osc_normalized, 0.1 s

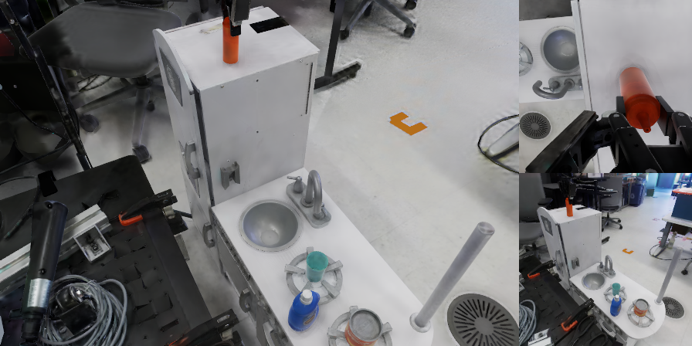R 584 376 461, 0 0 -100, 0 100 0, 33. Camera 300 -343 868, 29 60 -74, 90 -43 0

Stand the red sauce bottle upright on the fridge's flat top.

[-0.004, -0.004, 0.000, 0.000, 0.000, 0.000, -0.66]
